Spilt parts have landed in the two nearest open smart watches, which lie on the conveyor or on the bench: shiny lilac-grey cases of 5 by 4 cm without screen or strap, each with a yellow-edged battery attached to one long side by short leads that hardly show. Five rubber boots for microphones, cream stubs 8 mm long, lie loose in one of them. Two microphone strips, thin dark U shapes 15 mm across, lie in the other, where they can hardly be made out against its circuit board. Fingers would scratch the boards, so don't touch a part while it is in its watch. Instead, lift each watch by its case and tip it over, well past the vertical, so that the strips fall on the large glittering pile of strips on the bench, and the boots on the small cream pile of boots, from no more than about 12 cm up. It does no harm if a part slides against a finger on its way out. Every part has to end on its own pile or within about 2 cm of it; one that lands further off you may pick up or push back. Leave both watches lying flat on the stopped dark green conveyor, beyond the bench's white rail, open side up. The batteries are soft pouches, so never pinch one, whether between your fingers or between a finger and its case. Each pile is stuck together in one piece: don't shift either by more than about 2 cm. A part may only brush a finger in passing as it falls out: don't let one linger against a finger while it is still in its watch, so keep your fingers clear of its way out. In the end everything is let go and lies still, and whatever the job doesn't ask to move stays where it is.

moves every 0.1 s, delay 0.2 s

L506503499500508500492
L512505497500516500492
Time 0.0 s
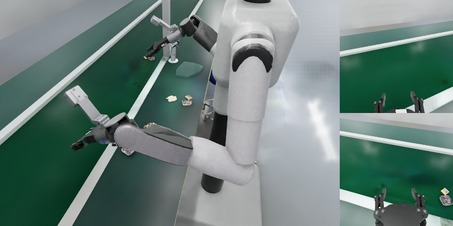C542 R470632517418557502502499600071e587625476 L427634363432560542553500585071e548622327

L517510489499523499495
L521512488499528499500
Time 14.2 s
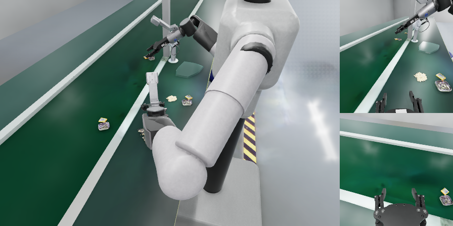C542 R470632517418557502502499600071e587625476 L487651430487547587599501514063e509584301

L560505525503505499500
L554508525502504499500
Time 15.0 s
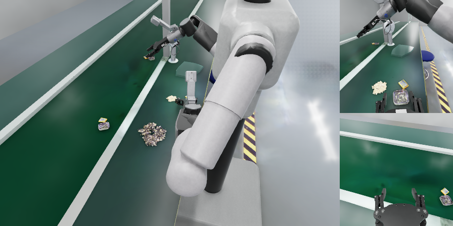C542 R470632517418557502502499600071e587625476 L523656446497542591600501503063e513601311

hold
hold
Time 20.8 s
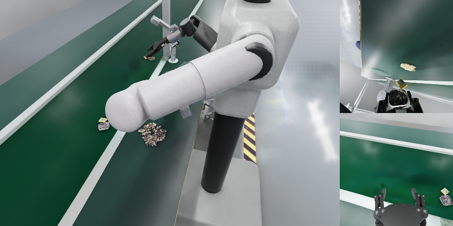C542 R470632517418557502502499600071e587625476 L506642457499552585408533479050e483574330

L504496495513498505490
L503500496507499502490
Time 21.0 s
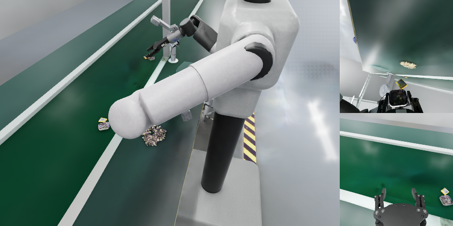C542 R470632517418557502502499600071e587625476 L506641456495543590406530481050e484577328

L502505497
L500504499
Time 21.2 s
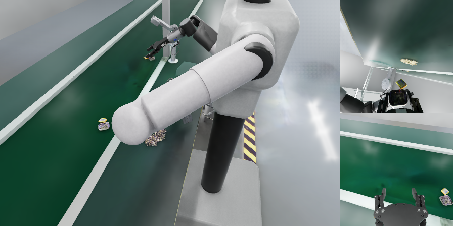C542 R470632517418557502502499600071e587625476 L507640456494537593406529482050e486578327

L500503499
L501502499
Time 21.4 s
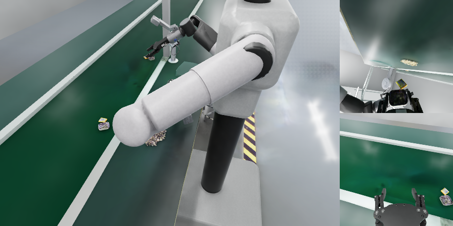C542 R470632517418557502502499600071e587625476 L507640456494537593406529482050e486578326

L501502499
hold
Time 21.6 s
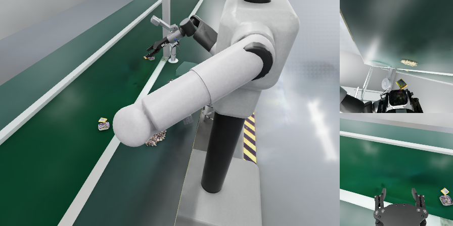C542 R470632517418557502502499600071e587625476 L507640456494537593406529482050e486579326

hold
hold
hold
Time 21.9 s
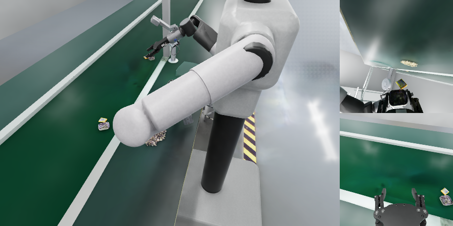C542 R470632517418557502502499600071e587625476 L507641455494538592406529482050e486579326

L496500500500496491490
L492500500500492482490
L484498500502487473490
L480498500502483466490
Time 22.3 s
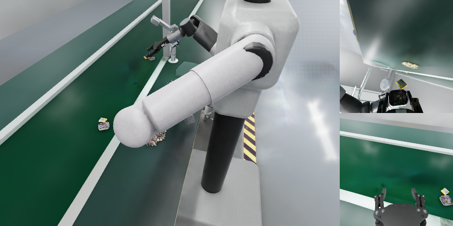C542 R470632517418557502502499600071e587625476 L507641455494539592410538479050e486579326

L475499500502480463490
L473499500502480463490
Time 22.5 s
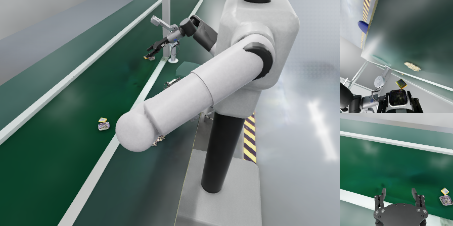C542 R470632517418557502502499600071e587625476 L504641455494540592423557470050e488580324

L471500499503480462490
L469499499504479462490e514515490
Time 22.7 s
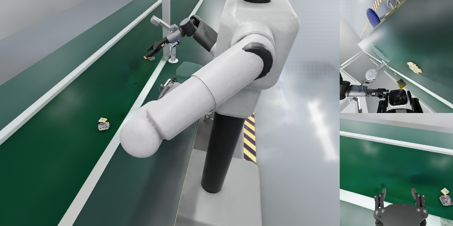C542 R470632517418557502502499600071e587625476 L498642455491541591454579459050e490583321

L466500499505479463490e515516492
L464500499506479463490
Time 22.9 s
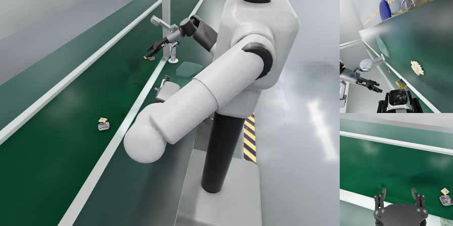C542 R470632517418557502502499600071e587625476 L492642455490542590484589457050e493586320

L460502499506478463490
L458503499506478463490
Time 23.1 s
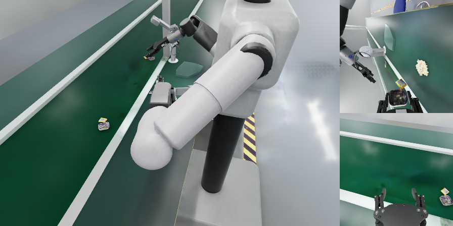C542 R470632517418557502502499600071e587625476 L486642454488542590516590460050e495588318

L455505499507478464490
L454506500507478464490
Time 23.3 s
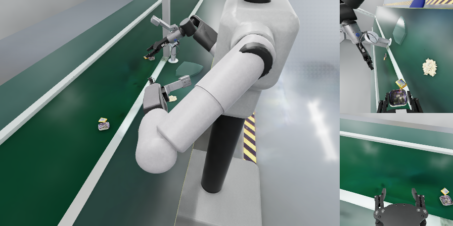C542 R470632517418557502502499600071e587625476 L477643454485542589546583468050e497591318

L450509499508477464490
L447509500509477465490e509522514
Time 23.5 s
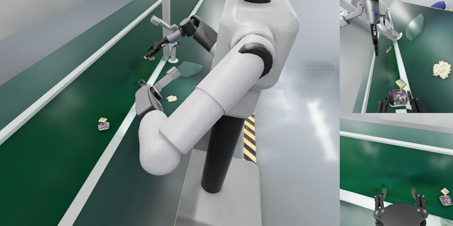C542 R470632517418557502502499600071e587625476 L468645453482543589571568481050e498593320

L441514499509477466490e509524520
L436517499510477466490
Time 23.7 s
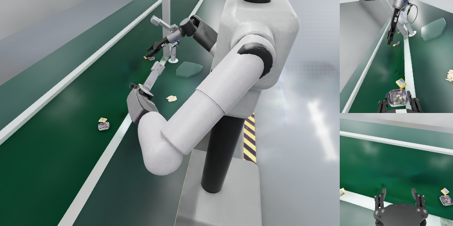C542 R470632517418557502502499600071e587625476 L458647453479543588588548498050e499597322

L438523498509479472490
L443527499507482479490
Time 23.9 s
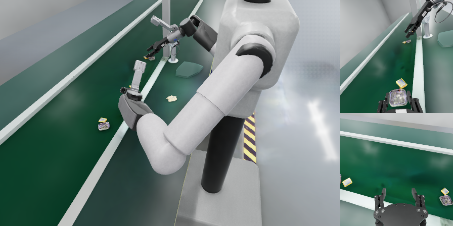C542 R470632517418557502502499600071e587625476 L446651453475543587596524515050e500601327

L459530500505488486490
L470529501503493492490
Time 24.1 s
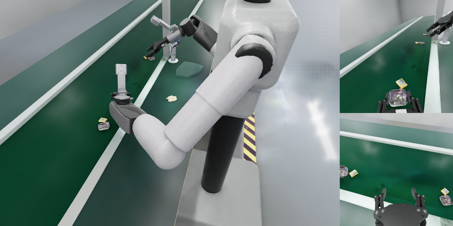C542 R470632517418557502502499600071e587625476 L437655452472542586596511526050e500604331

L483523501501497497490
L491516501
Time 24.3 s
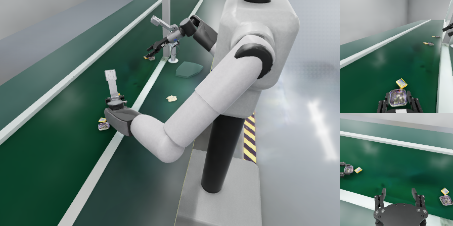C542 R470632517418557502502499600071e587625476 L430662452470543585594502533050e500606337

L497507502e503505509
L499502502e503504505
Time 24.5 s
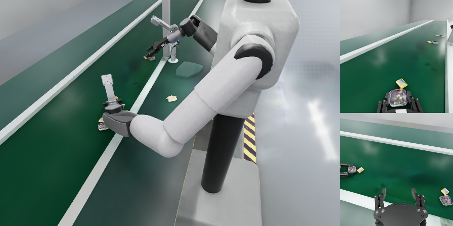C542 R470632517418557502502499600071e587625476 L427666452469543585594500535050e500607341

hold
hold
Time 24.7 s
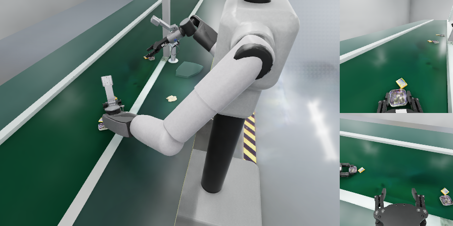C542 R470632517418557502502499600071e587625476 L426667452468542585594501534050e500607343

hold
L501500501500500500515
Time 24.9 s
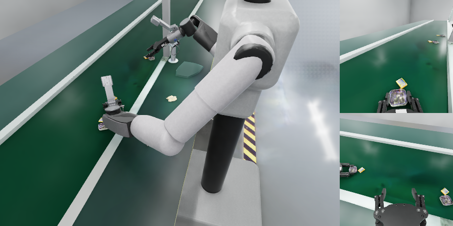C542 R470632517418557502502499600071e587625476 L426667452468542585594501534050e500608343

L501499500500500500515
L502485495500501500512
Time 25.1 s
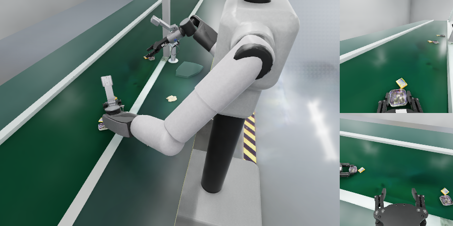C542 R470632517418557502502499600071e587625476 L426667452468542585594501534051e500608343

L502470491
L504466469499506500500
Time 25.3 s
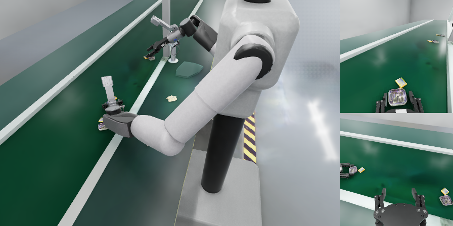C542 R470632517418557502502499600071e587625476 L427667452469543585594500534062e500608342

L508470451497512499500
L506478434494514499500
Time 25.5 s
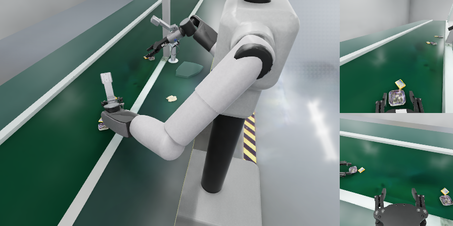C542 R470632517418557502502499600071e587625476 L430659448474543586596499529064e500605334

L508481431494515500500
L510486430494515501500e507477462
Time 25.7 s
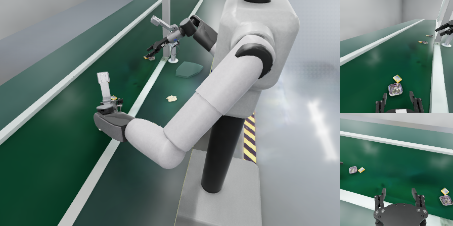C542 R470632517418557502502499600071e587625476 L431656439481546587598499522064e500601328

L511489429494515501500e508480468
L510490430494514500500
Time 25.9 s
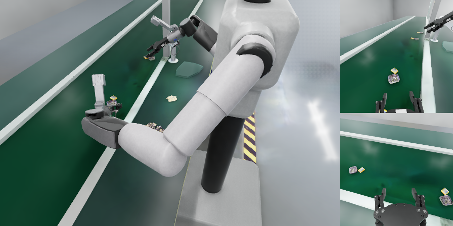C542 R470632517418557502502499600071e587625476 L434653425491550586599499510064e500596319

L509493428494514501500
L508494430494514502500
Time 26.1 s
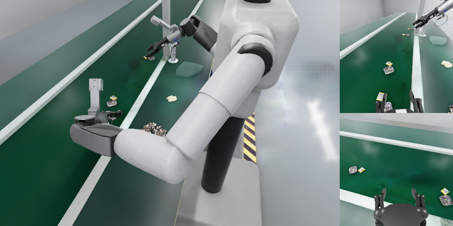C542 R470632517418557502502499600071e587625476 L438651408504554584600499496064e502591312

L509497432494514501500
L507498446495510501500
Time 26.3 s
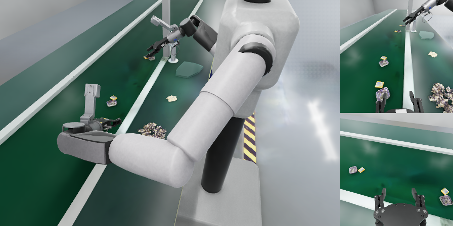C542 R470632517418557502502499600071e587625476 L440650398511556582599499487064e503588309

L504499458496507501500
L503499478498504501500
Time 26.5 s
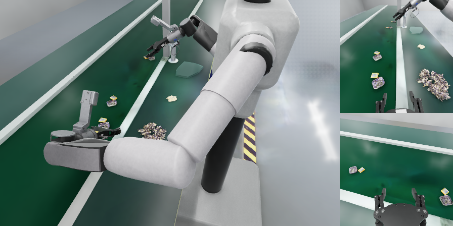C542 R470632517418557502502499600071e587625476 L443649383519560578597499477064e503585306

L499500491
hold
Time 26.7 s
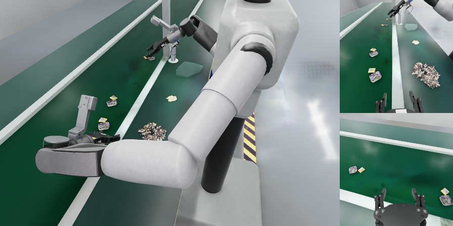C542 R470632517418557502502499600071e587625476 L443649378522561576596499473064e503584306

hold
hold
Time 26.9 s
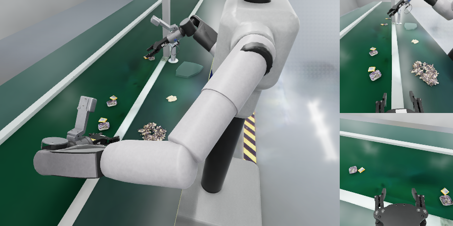C542 R470632517418557502502499600071e587625476 L443649378522561576596499473064e503583305

hold
hold
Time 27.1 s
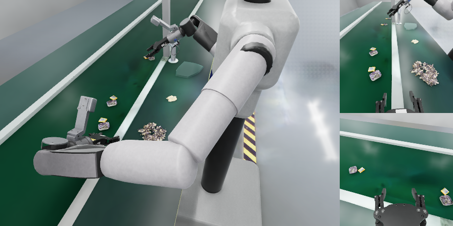C542 R470632517418557502502499600071e587625476 L443649378522561576596499473064e503583305

hold
hold
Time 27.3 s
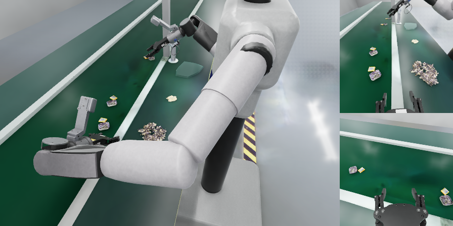C542 R470632517418557502502499600071e587625476 L443649378522561576596499473064e503583305

hold
hold
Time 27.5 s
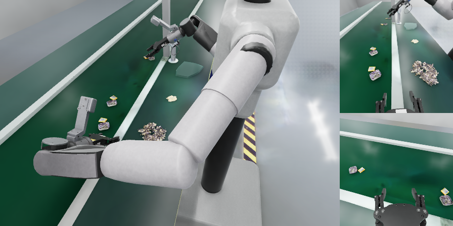C542 R470632517418557502502499600071e587625476 L443649378522561576596500473064e503583305

hold
hold
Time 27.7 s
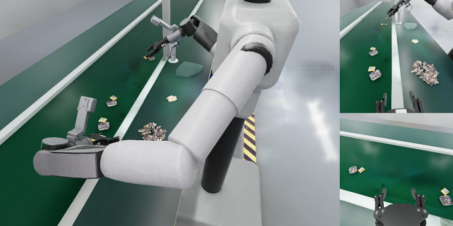C542 R470632517418557502502499600071e587625476 L443649378521561576596500473064e503583305

hold
hold
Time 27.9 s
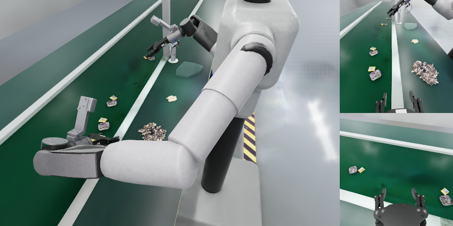C542 R470632517418557502502499600071e587625476 L443649377521561576596500473064e503583305

done
